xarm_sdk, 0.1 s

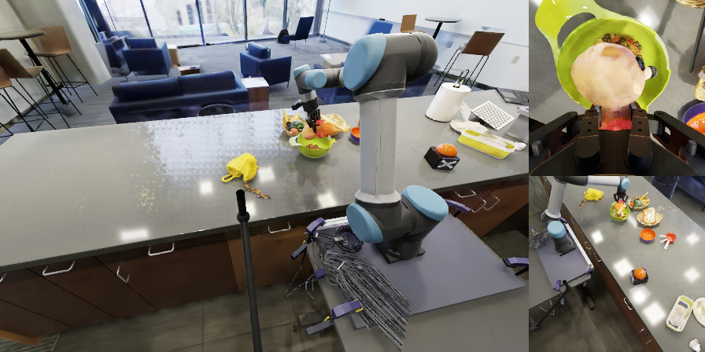R 598 51 158, -30 -30 -91, 71 -71 0, 29. Camera -269 543 721, 71 -17 -68, -24 -97 0
arm.set_servo_cartesian([598.1, 50.9, 157.8, 179.9, 25.0, 45.0])
arm.set_gripper_position(293)

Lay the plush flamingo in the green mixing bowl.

arm.set_servo_cartesian([597.4, 53.7, 132.0, 180.3, 25.3, 45.2])
arm.set_gripper_position(2)
